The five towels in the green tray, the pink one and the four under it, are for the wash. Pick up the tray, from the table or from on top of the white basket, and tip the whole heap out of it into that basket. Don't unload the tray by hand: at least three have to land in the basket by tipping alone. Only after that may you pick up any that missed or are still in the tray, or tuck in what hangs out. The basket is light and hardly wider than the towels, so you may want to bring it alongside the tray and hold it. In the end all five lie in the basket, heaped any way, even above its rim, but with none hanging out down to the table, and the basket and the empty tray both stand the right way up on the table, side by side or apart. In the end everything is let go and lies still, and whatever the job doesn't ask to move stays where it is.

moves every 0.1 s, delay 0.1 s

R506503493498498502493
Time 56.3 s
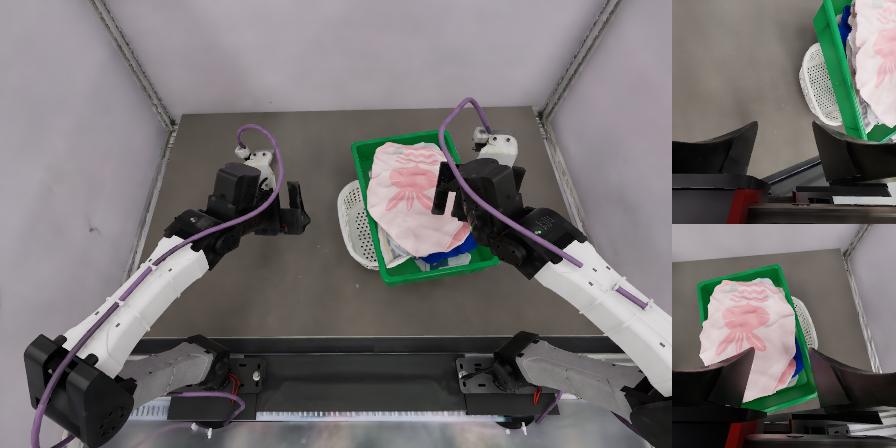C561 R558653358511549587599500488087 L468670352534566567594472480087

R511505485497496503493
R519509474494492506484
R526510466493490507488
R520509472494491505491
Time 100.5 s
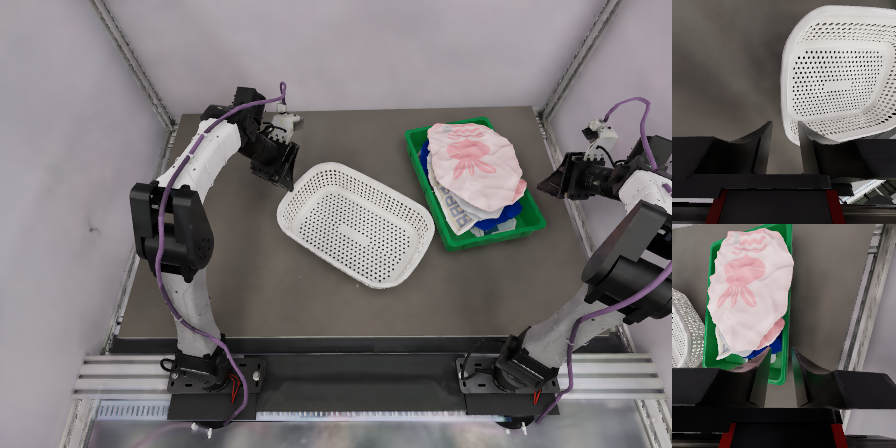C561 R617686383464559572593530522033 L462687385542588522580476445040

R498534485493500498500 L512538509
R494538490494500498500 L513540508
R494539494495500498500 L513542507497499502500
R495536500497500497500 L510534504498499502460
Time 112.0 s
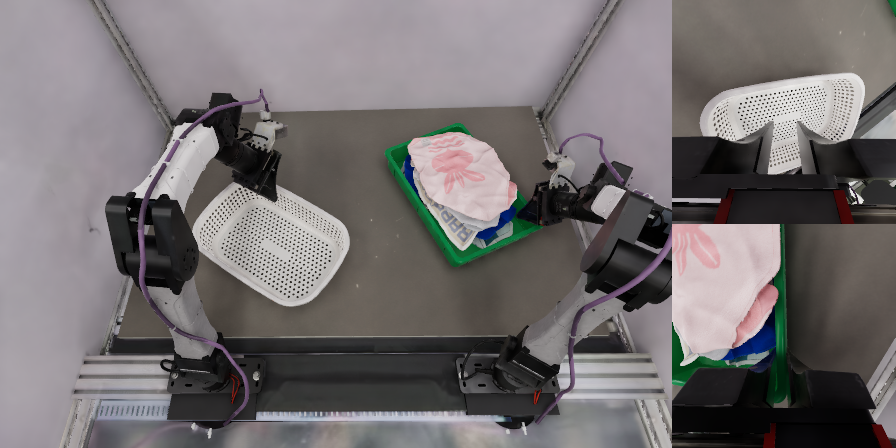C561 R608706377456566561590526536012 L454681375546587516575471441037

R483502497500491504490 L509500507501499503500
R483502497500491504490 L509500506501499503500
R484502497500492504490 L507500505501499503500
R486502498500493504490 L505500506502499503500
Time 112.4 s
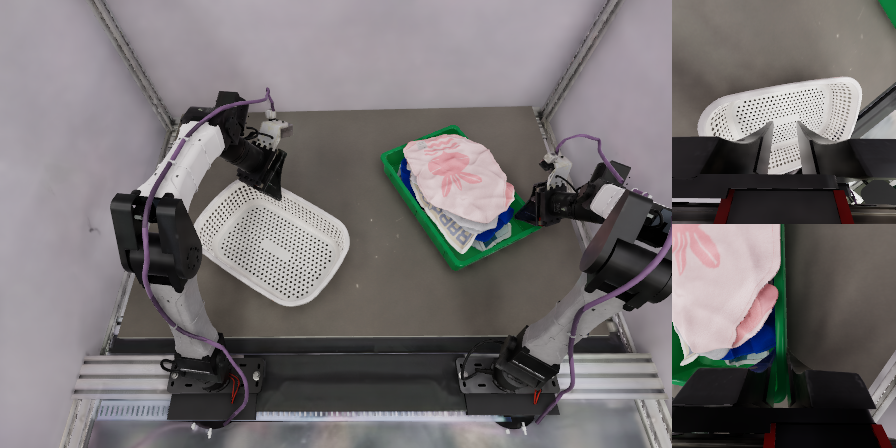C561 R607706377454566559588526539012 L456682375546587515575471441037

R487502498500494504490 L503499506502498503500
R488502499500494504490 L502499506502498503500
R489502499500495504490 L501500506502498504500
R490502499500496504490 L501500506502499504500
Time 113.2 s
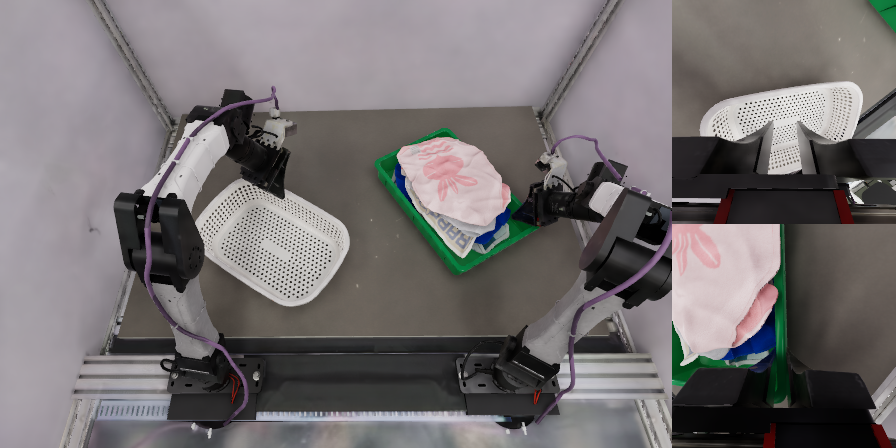C561 R604706377450566556585527545012 L458681377543588517577474441037

R495502498499500503490
R496502498499500503490
R496502498499501503490
R496502498499501503490
R496501498499500503490
R496501498499500503490
R496501498
R497501498
R496501498
R496501498
R497501498
R495501497499499502490 L506500500
R492500496499497502490 L513501500499501500500
R489500495499494502490 L521501501499502500495
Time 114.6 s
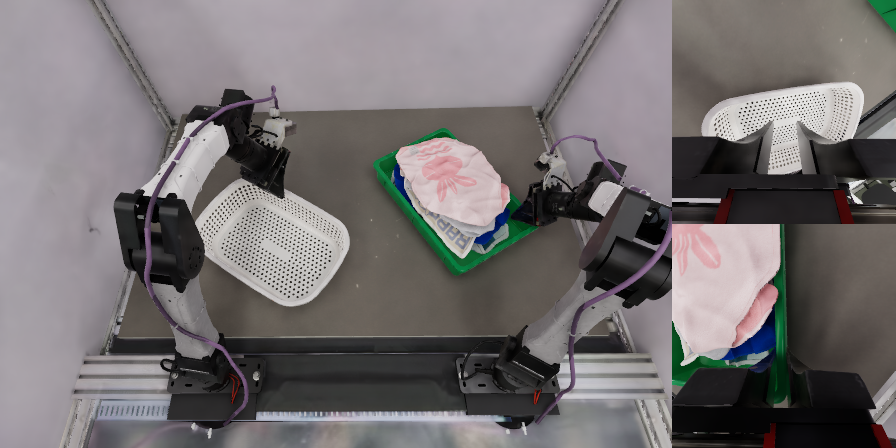C561 R604706377450566556585527545012 L458681377543589518577474442037

R486499494499492502490 L528501501499502500495
R483499492498489502490 L533502501499502500500
R482499491498487502490 L535502501499501500500
R483499490498487502490 L537502503499501500500
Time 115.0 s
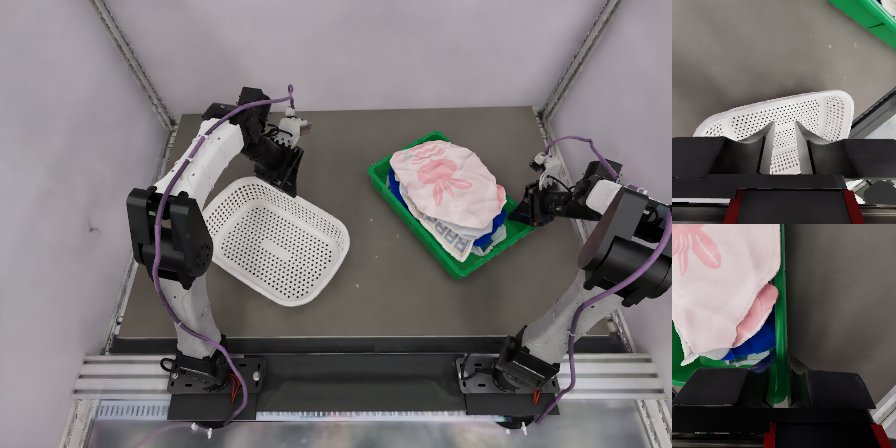C561 R600706376445565552581527552012 L468682377545588515574473438032

R483499489498487502490 L538502504500501500500
R483499488498487502490 L538502505
R483499488498487502490 L537502504500500501500
R485499488498488501490 L536502505500500501500
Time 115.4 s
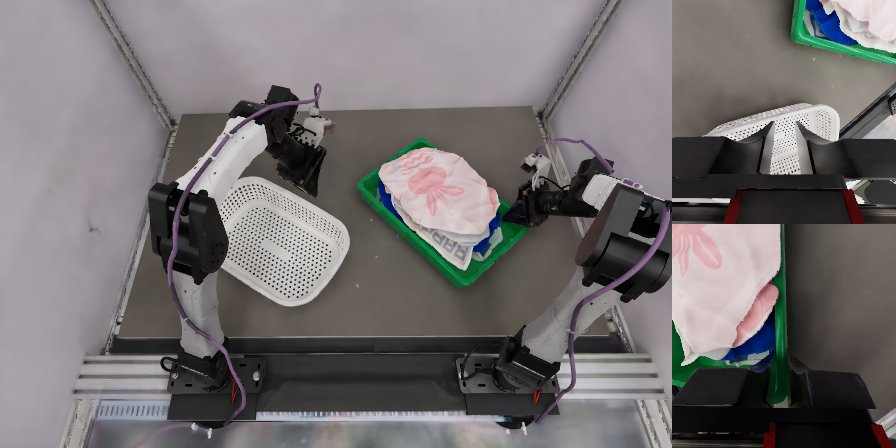C561 R597706375440565546575527560012 L479682378546588513572472436032

R487499488497490501490 L532502506
R490499489497492501490 L522503503499499502500
R493499490497494501490 L516506501
R495499491497496501490 L511508500498499502500
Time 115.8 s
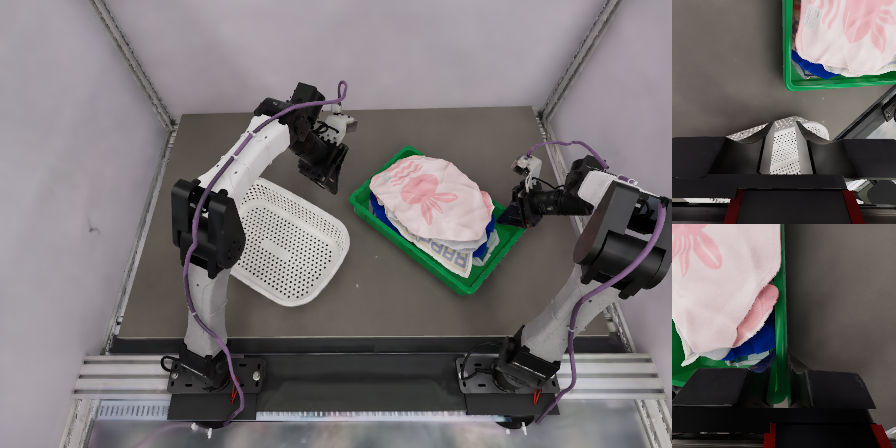C561 R593706374435565540569527567012 L490683380547587513570472434032

R496499492497496501490 L509509499498499502500
R496499492497497501490 L508509499
R497499493497497501490 L506508499
R498499493497498501490 L505507501
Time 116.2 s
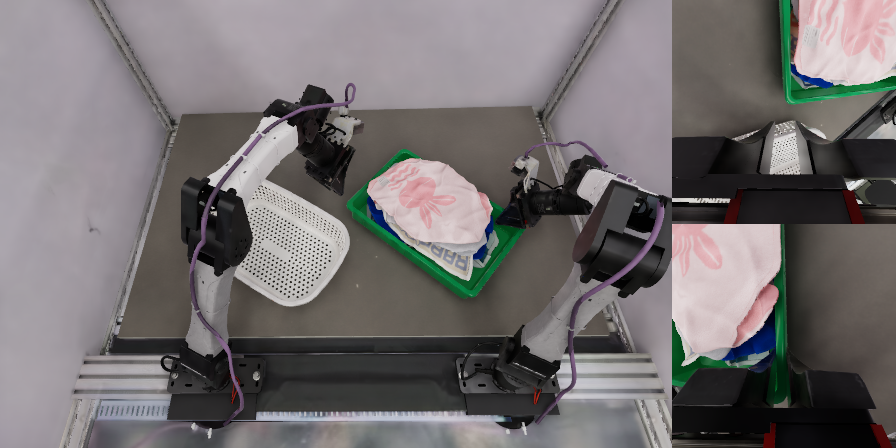C561 R592706373434565538566527570012 L493685380546588511570471435032

R498500493497499501490 L505507502
R498500493497499501490 L505508504
R498500494497499501490 L506509505
R499499494 L505506504
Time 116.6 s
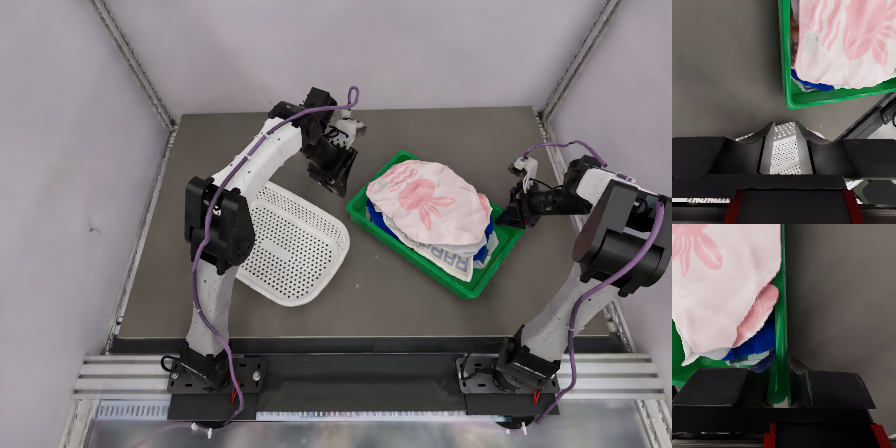C561 R591706373433565537565527571012 L494687380546588510570471435032

R499499495 L503504504
R500500495 L502501503
R500500496497501501490 L501500503
R500500496497502500490 L501500502
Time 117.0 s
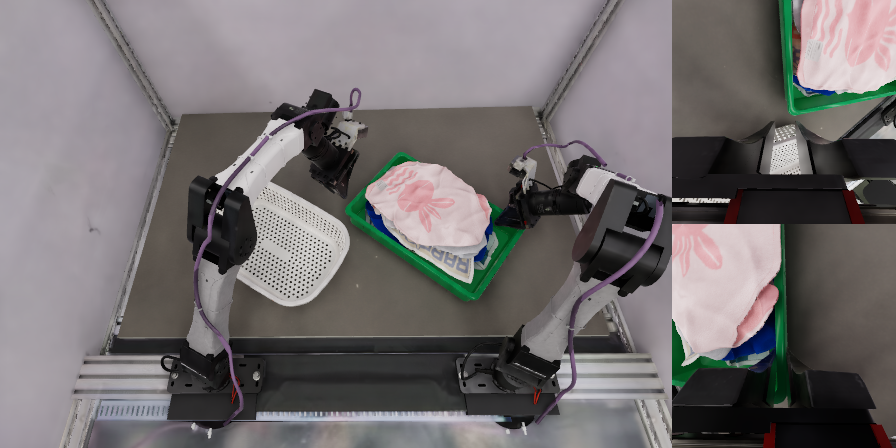C561 R591706372433565536564527572012 L495688381546588510570471435032

R500500496497502500490 L501500502
R500500497 L501500502
R500500497
R501500497
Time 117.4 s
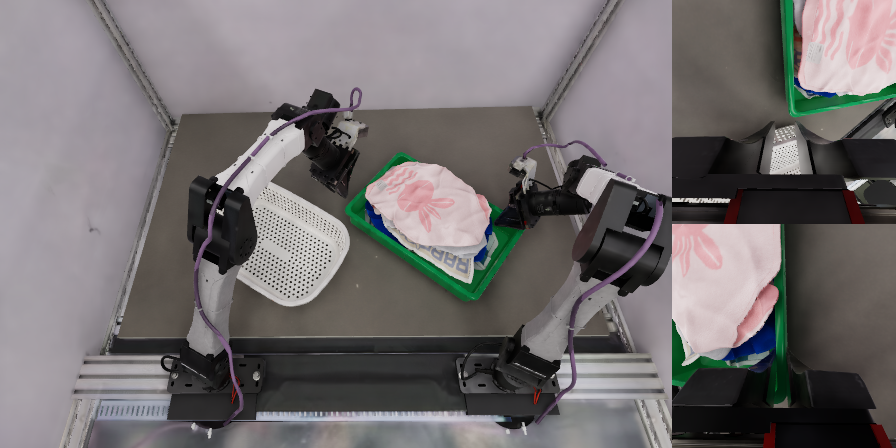C561 R591706372432564536564528571012 L495688381545588512571472435032

R501500498
R502500499
R502500499
R502500499
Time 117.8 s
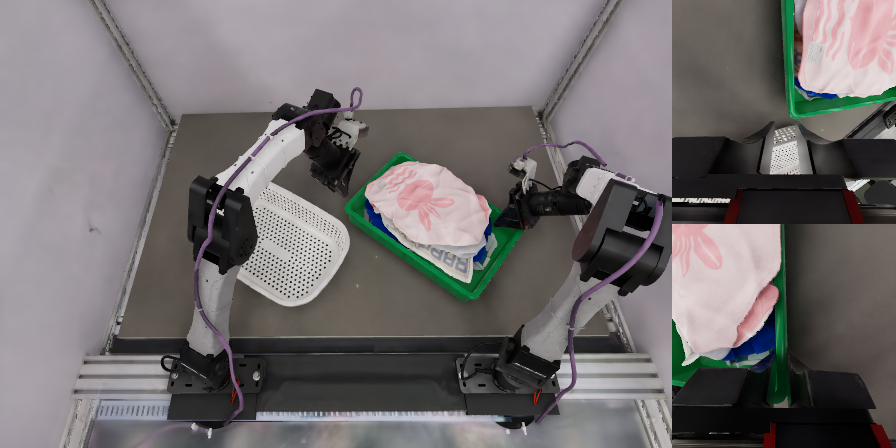C561 R590706371432564535565530570012 L495688381545588512571473435032

R502500499
R502500499
R502500499
R503500500
R503500500
R503500501
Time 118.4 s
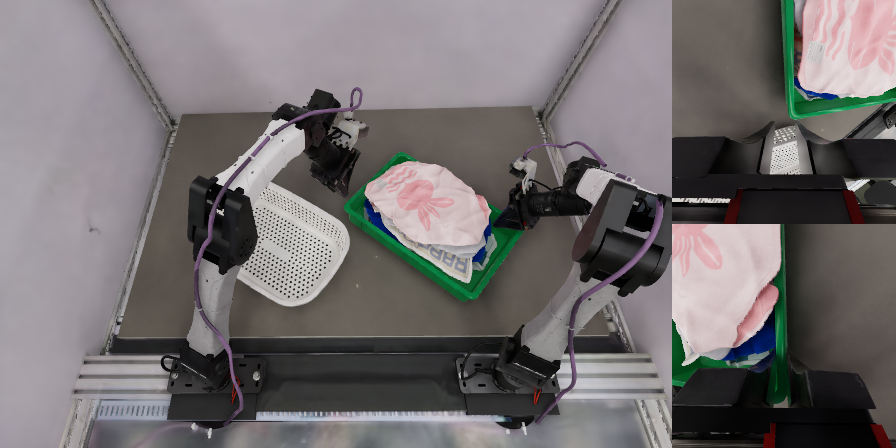C561 R590706371432564535565531569012 L495688381545588512571473435032

R503500501
R503500501 L504509495500499500500
R503500501 L508518491500498500500
R503500501 L512527489500497500500
R503500501 L515525491501497500500
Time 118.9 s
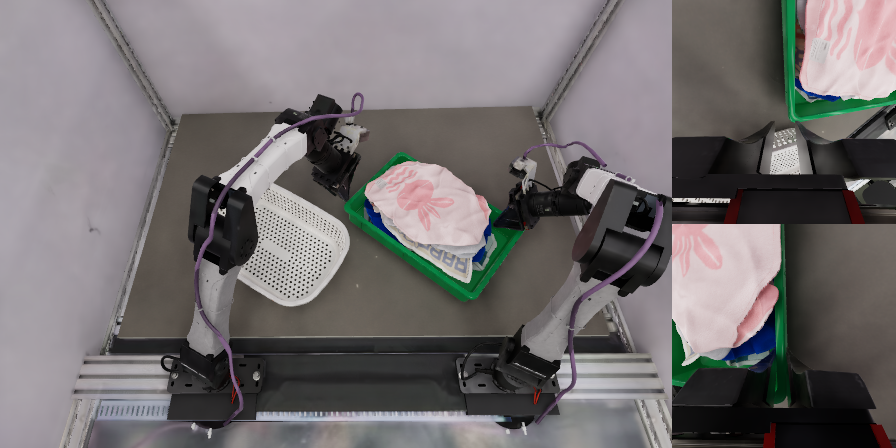C561 R590706371432564535565531569012 L496694379544589510572472436032

R503500501 L517516501504497498500
L515513506505498498500
R500500498 L509514505504498499500
L507516503
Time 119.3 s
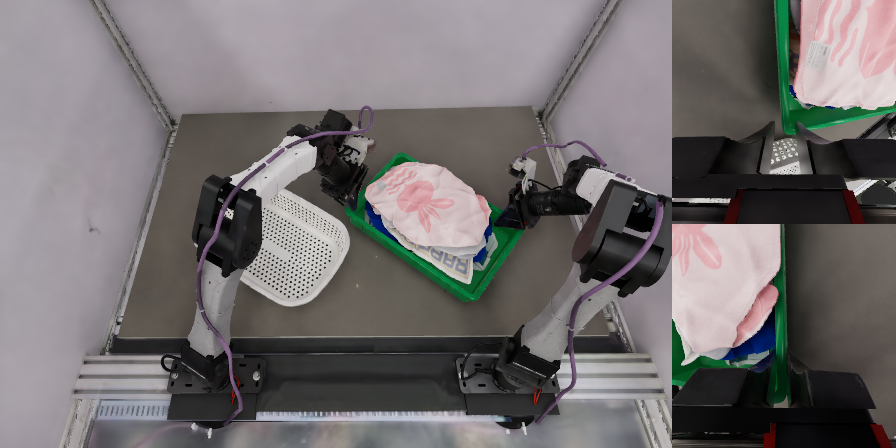C561 R591706371433565535565529571012 L501699378545588513572472437032

L505517504
L505517503
L503517501
L503517500
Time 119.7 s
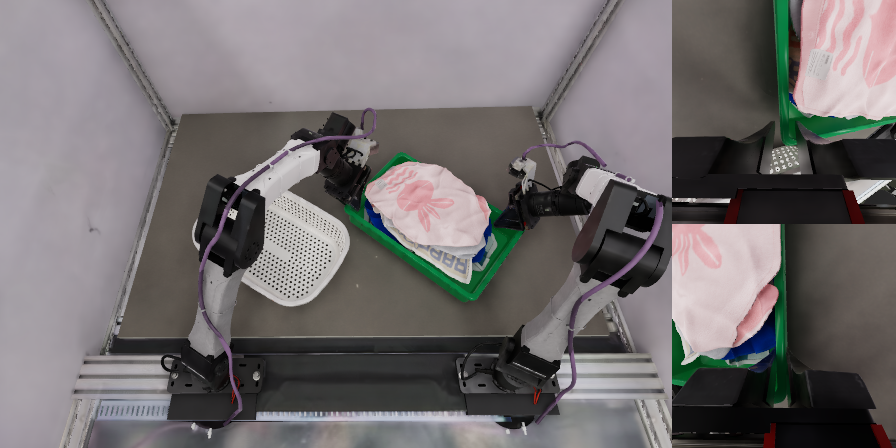C561 R590706371433565535565529570012 L503702380546588515573473437032

L503515499
L503516499
L503517499
L502516499
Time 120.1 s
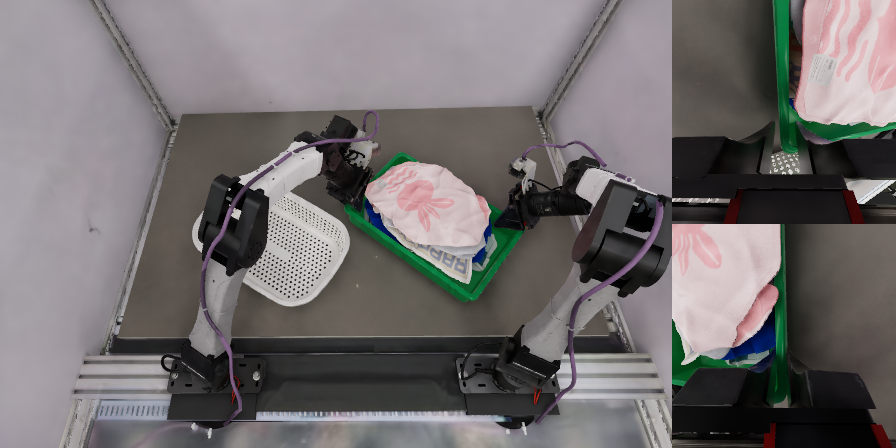C561 R590706371433565535565530570012 L504704380546588515573473437032

L500514499
L499511498
L499508498
L499508498
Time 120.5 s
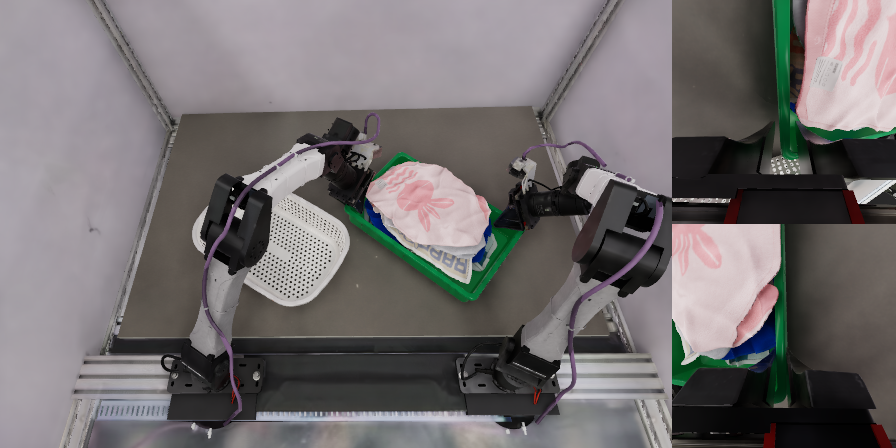C561 R590706371433565535565530570012 L505706380546588515573473437032

L499507498
L499507497
L499505498
L499502498
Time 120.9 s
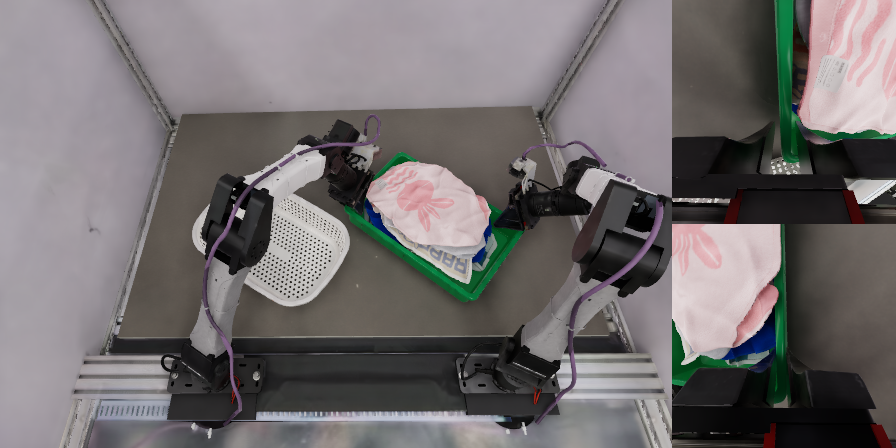C561 R590706371433565535565530570012 L505707380545588515573473438032

L499501498
L499501498
L499501498
L499501498
L499501498
L499501498
L499501498
L499501498
L499501498
L499501498
L499501498
L499501498499501501468
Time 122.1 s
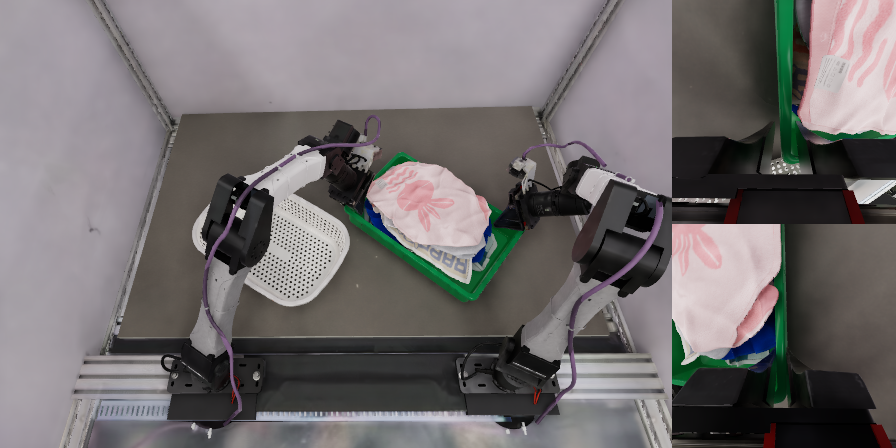C561 R590706371433565535565530570012 L505707380545588515573473438032

L499501499499501501468
L497501500499500501479
L499499498497502498487
L499499498497502498487
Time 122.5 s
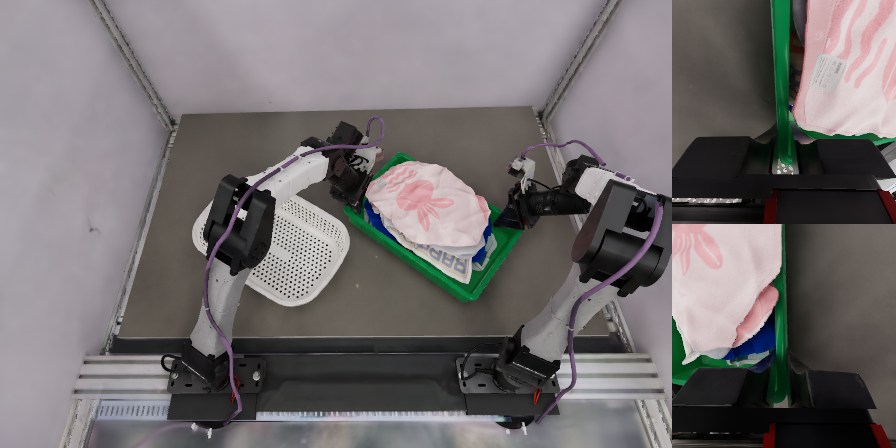C561 R590706371433566534565529571012 L505708380543589516574476438014

L499499498497502498487
R501500500 L499499497497502498490
R501499500 L499499497498502498490
R501497500 L500498497498501498490
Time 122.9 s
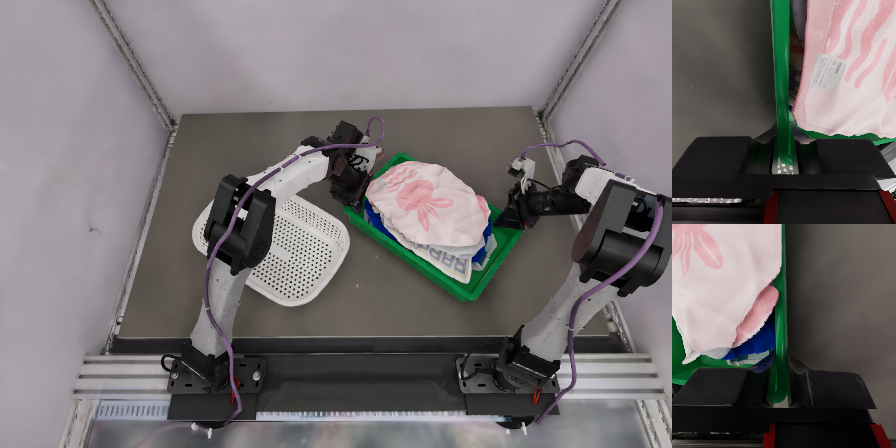C561 R590706371433565534565529570012 L505707380543589516574476438014

R501495501 L500497498498501498490
R501492500 L501494498498501498490
R501489500 L501491498498501498490
R501485500 L501487498
R501481501 L501483498
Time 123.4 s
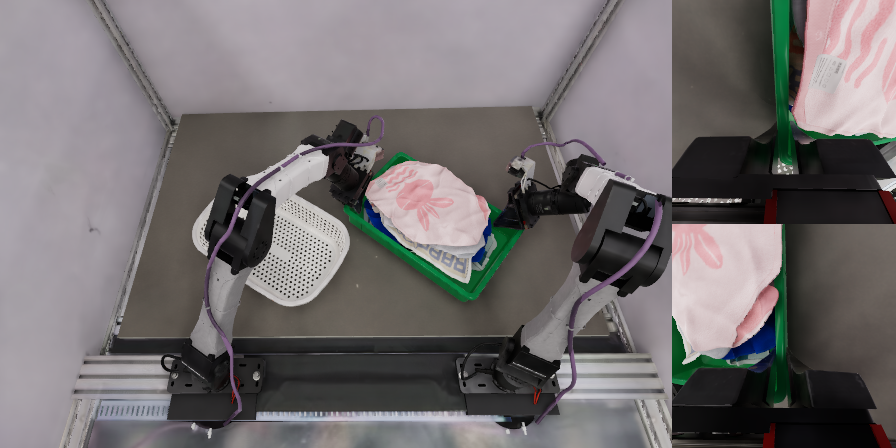C561 R590706371433566534565530570012 L505707380543589515574475438014

R501478501 L501480498
R501476502503500501490 L501477499
R501476503504500500490 L501477500
R502476505506500500490 L501477502502501497490
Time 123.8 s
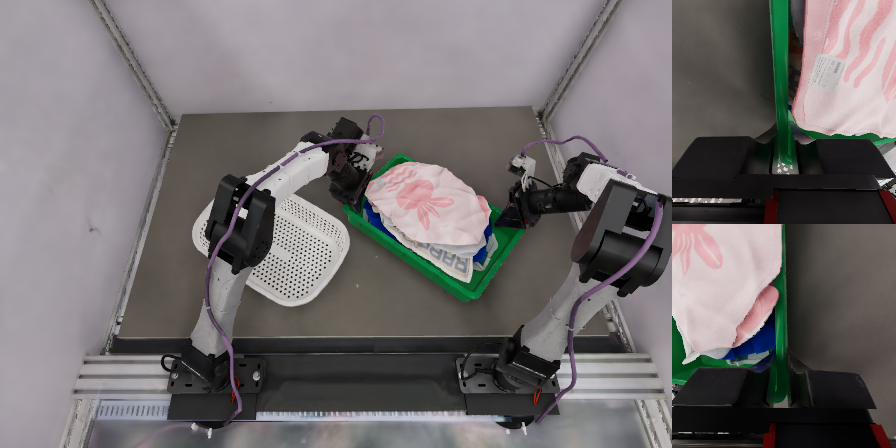C561 R590704370432567531565534569012 L505705379542590512574473438014

R503478507507500500490 L502480504503500497490
R503479509508500500490 L502481505504500497490
R503480510509500500490 L502482507505500497490
R503481511509500500490 L502482507505500497490
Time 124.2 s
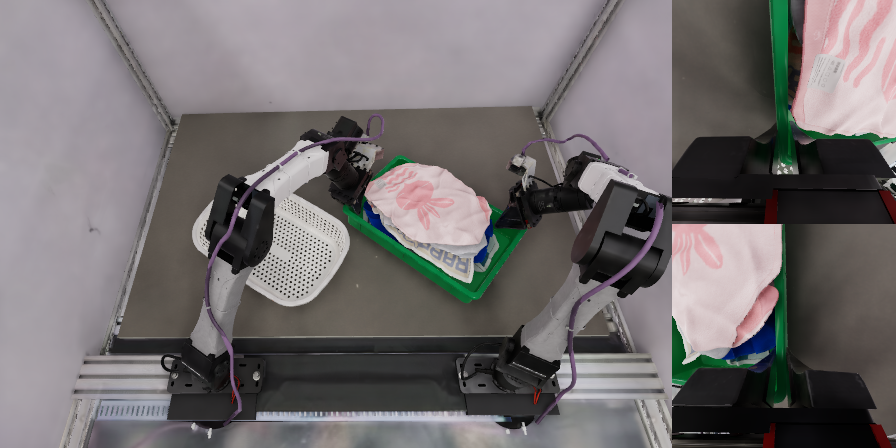C561 R589703368432567529565535568012 L505705378542590510574472439014

R503481511509500500490 L502482507505500497490
R503481511509500500490 L502482507505500497490
R503482511509500500490 L502482507505500498490
R503484511510500500490 L502483508506500498490
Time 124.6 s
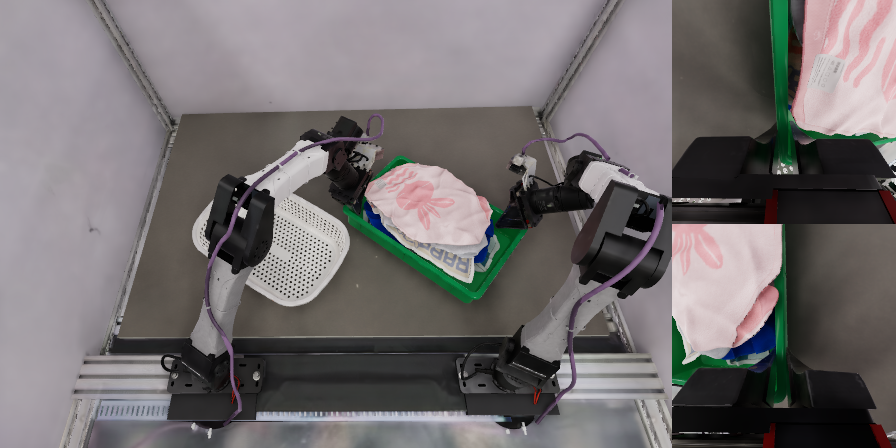C561 R590702368433568529565535568012 L505704377543590509574471439014

R502487511509499501490 L501484508506500499490
R502491510508499501490 L500486506505500499490
R501494509507499501490 L500488505505500500490
R500496508506499502490 L500489505504500500490
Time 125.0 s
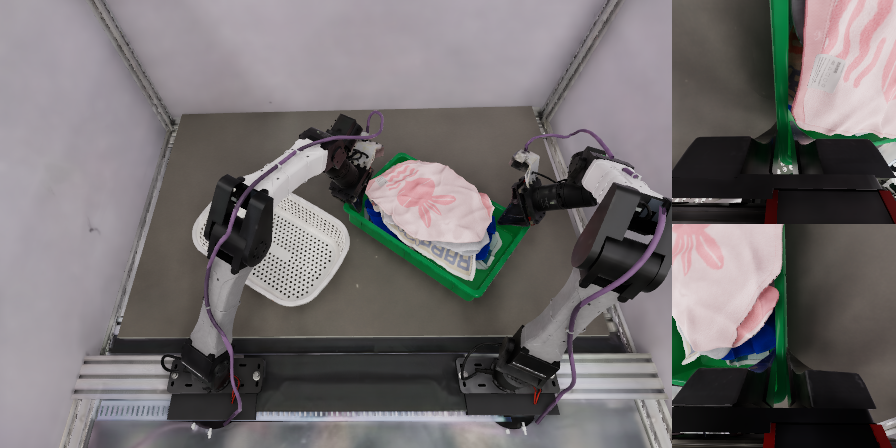C561 R590699369434568531566533568012 L505703378544589510573471439014

R500497507506499502490 L500491504504500500490
R501499506505499501490 L500493503
R501500504504499501490 L501496502
R501501503 L501498501
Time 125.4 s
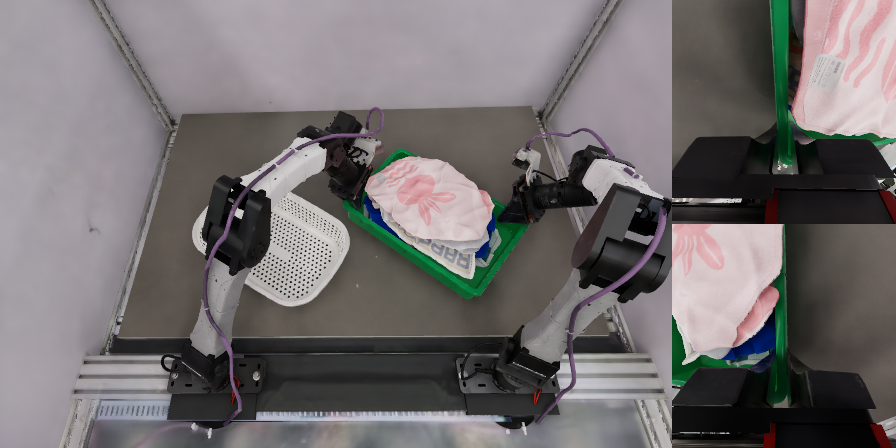C561 R590698370433566533565531569012 L505701379543589513574473438014

R502501502
R502501502
R502501502
R502501502
R502501502
R502501502
R502501502
R502501502
R502501502
R501492501 L501492500
R501483500 L500484499
R500470499 L499471498
R498460496 L498461496
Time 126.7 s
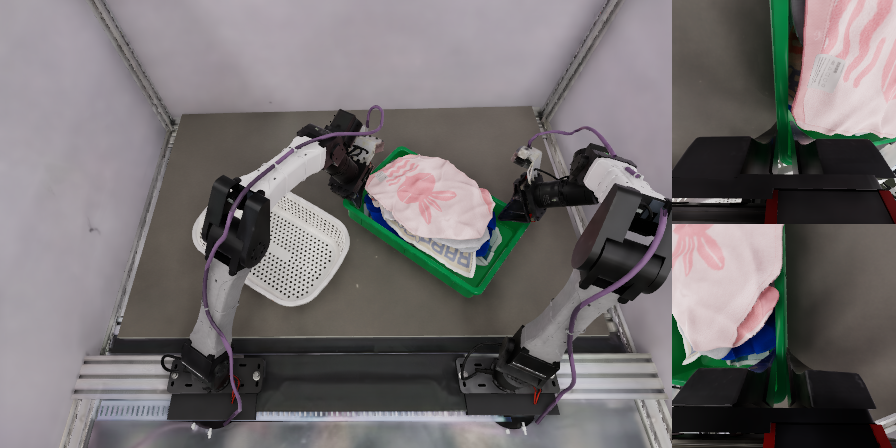C561 R590696371433566534565531570012 L505699380544589514574474438014

R489456495501499500490 L489457493500501499490
R481456494501499500490 L480457491500500499490
R469464497500498500490 L468465492
R460472503500497500490 L459471495498499500490
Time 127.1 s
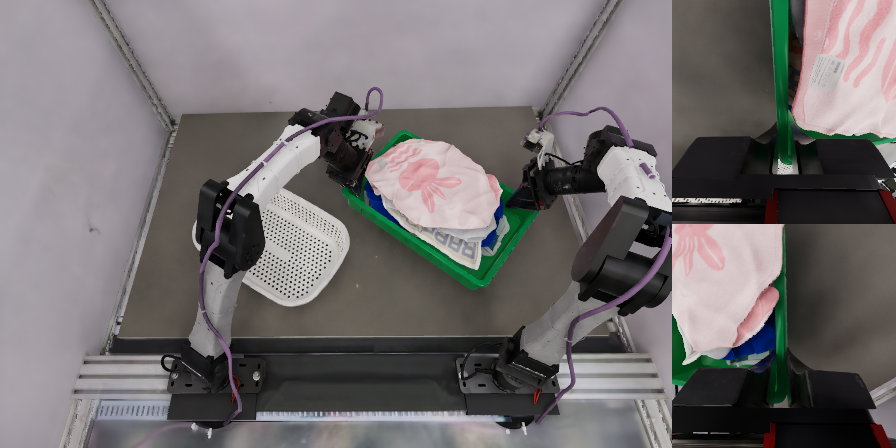C561 R589681371434565537566526571012 L504685380546587518573475436014

R464483506499497500490 L463483498
R464489508499497500490 L463490500498499499490
R463491509500497498490 L463494502499499498490
R467493508500498498490 L467497502
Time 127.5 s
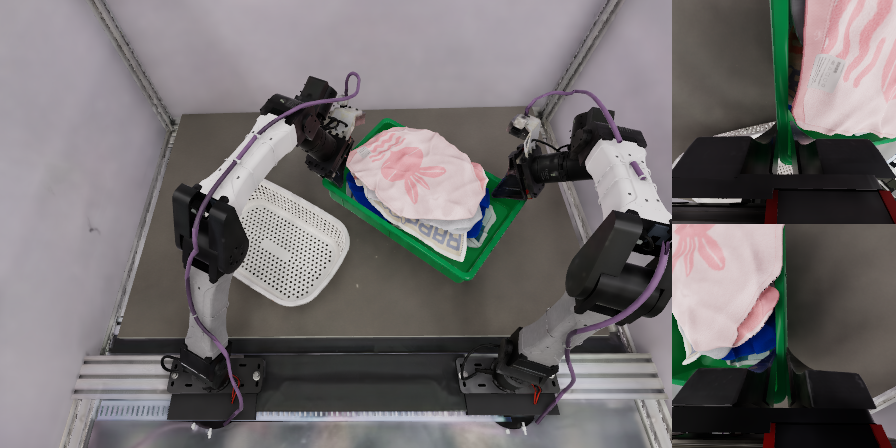C561 R576673373432564537563526573012 L491676380544587520575476438014

R462493508501498497490 L462497503500500497490
R461493509502498496490 L461498505502500497490
R465497508502498495490 L465502505502500496490
R462498510503498495490 L462502506502500497490
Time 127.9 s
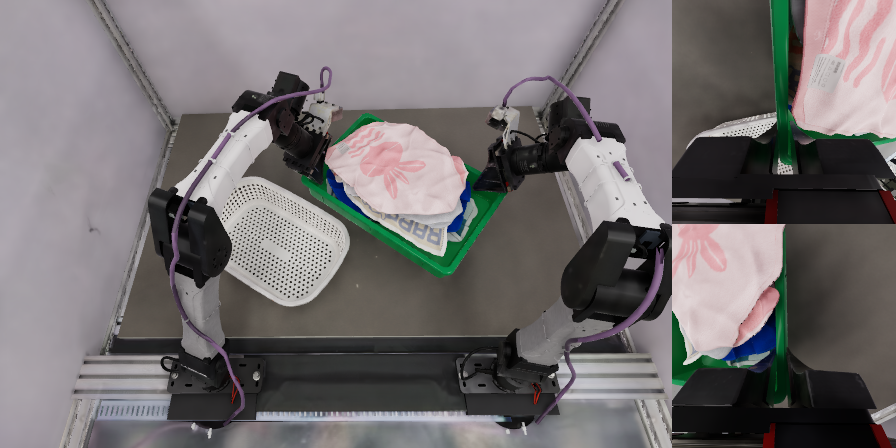C561 R566669374431563536562525574012 L481673379544587522576476440014

R461499511504498495490 L462502508503500497490
R466501510504499495490 L466504509503501497490
R462501509504499495490 L462504507503501497490
R461501509504499494490 L461503507503501497490
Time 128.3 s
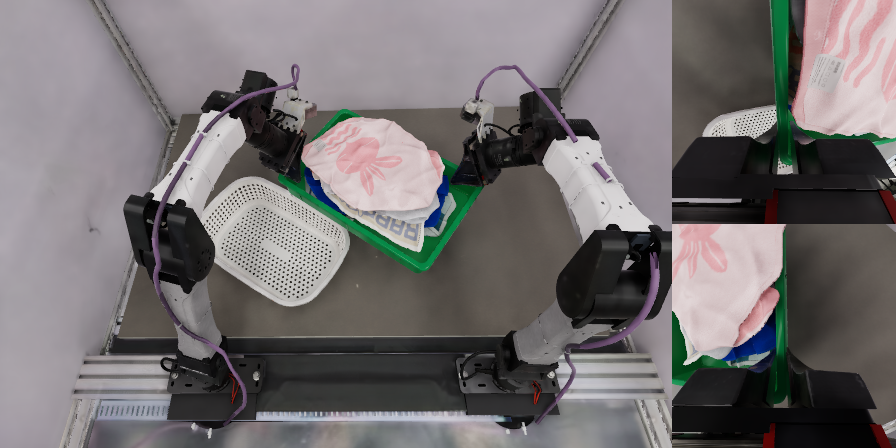C561 R553666377431562536560523576013 L468671380545586525577477441014

R464502508504499494490 L465504506503501497490
R462502509504499494490 L462503507503501497490
R461501510505498494490 L461503507504500497490
R465501511506499494490 L466503508504501497490
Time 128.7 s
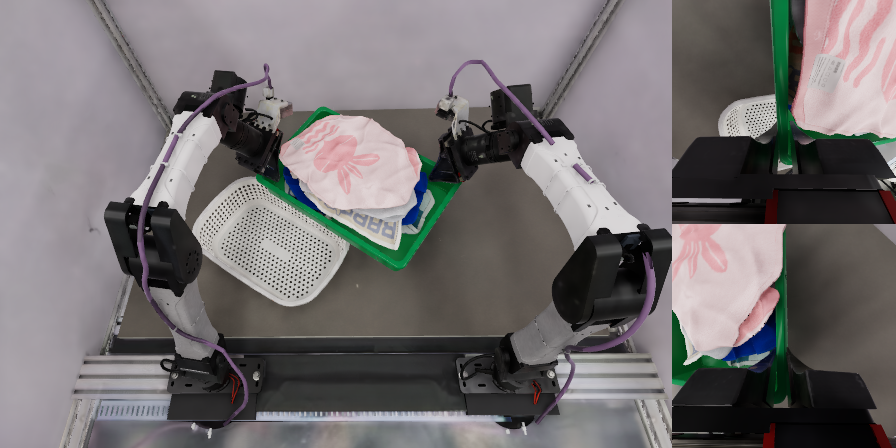C561 R542664378430562536560522577013 L457670380545585527578477442014

R462501512506498493490 L462503508504500497490
R459503513506498494490 L460504509504500497490
R463505513506498493490 L463506509503500497490
R459505514506498494490 L460506509504500498490
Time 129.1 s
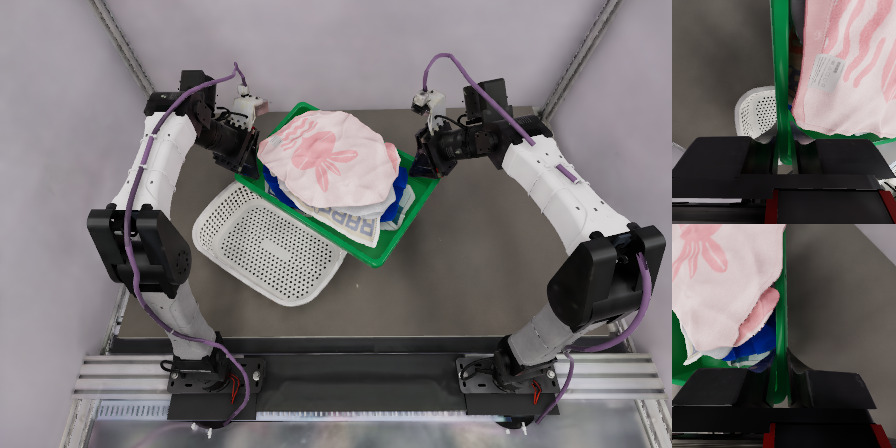C561 R531661378431562537559519579013 L446667380546584530578478442014

R458504514507498493490 L459505509504500498490
R462504514508498493490 L463504510504500498490
R459502515509498493490 L460502511506500498490
R458500515511498493490 L459501512506501498490
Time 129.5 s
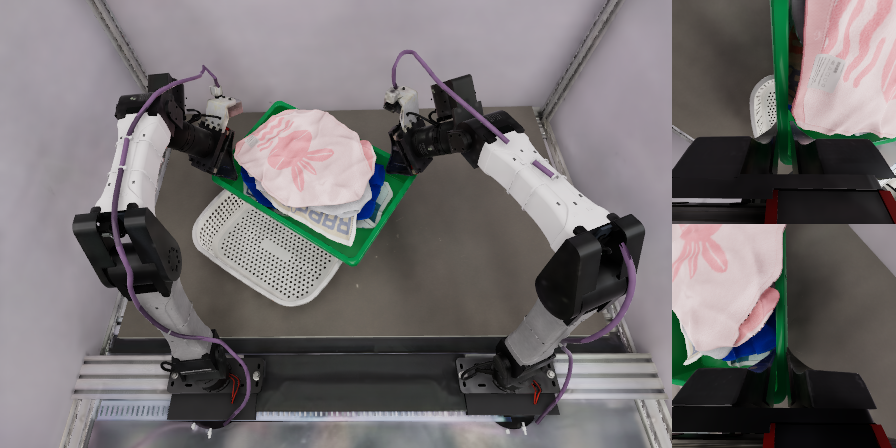C561 R517659379431562537557516580013 L432667379546583533579478443014

R462499515511498492490 L463501513506501498490
R461495513514499491490 L463501514509502497490
R463491511516500489490 L465503515510503496490
R471495510515500489490 L474507515508503496490
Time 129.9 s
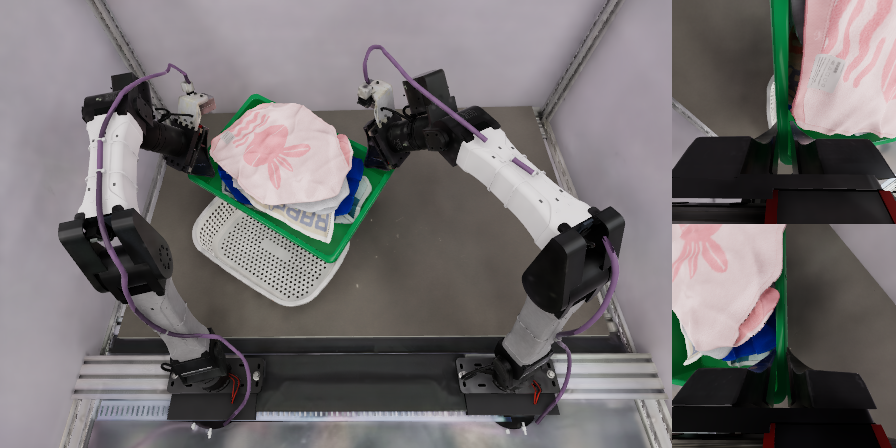C561 R506654381431560540556510582013 L421663379546580539580481443014

R485490514518501487490 L488507522511504495490
R498486517521502486490 L503507529512505494490
R508481522525502483490 L513508538515506493490
R511477525527502481490 L519510544516506492490
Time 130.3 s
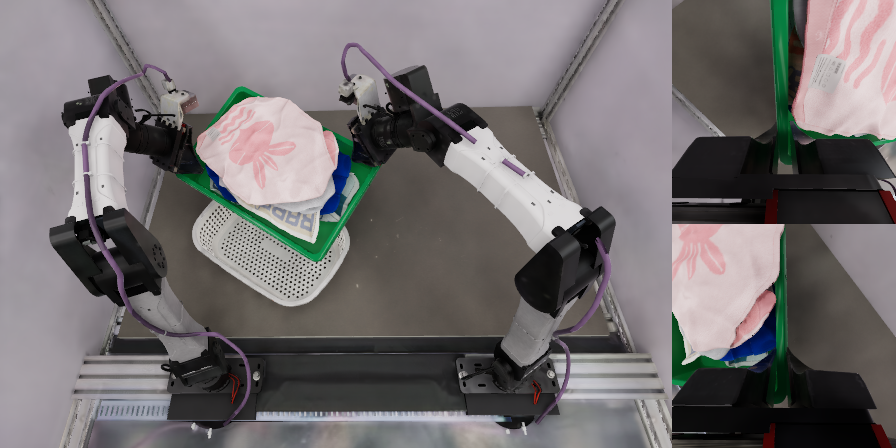C561 R502649382434559546557500582013 L417662382550574546579483441014

R513474523529503480490 L522512545516506492490
R514472522530502478490 L524512544516506492490
R513473518531502478490 L523514542515506493490
R513469515532503477490 L523514541516506493490
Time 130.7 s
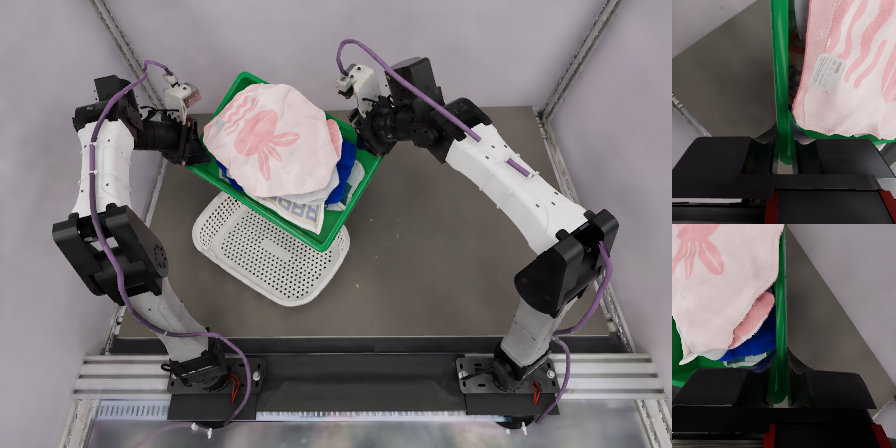C561 R505645386440558556558484580013 L422663390555565553576485437014

R510466510533503478490 L523513539516506494490
R507464506533502478490 L522513537516506494490
R504469505529501482490 L517511531513505497490
R501472502527500483490 L514511527513504497490
